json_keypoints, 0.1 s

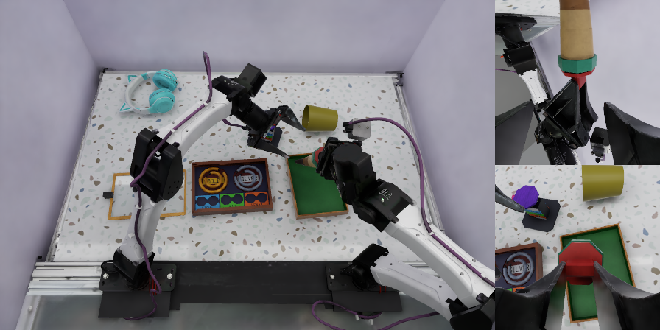R 266 -193 220, 90 3 -43, -4 -99 -16, 30. L 305 -105 221, -28 -78 -56, 78 -52 33, 76. Camera -170 24 964, 48 -1 -88, 0 -100 1
{"right": {"points": [157.1, -197.6, 271.4, 266.5, -168.9, 224.3, 264.8, -218.0, 216.4]}, "left": {"points": [338.8, -11.6, 288.7, 342.7, -130.0, 236.9, 267.2, -79.5, 205.2]}}

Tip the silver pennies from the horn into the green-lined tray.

{"right": {"points": [149.1, -192.2, 280.5, 262.7, -177.4, 243.4, 262.2, -197.0, 239.5]}, "left": {"points": [340.1, -14.0, 289.1, 346.6, -133.3, 238.8, 270.7, -82.3, 203.5]}}
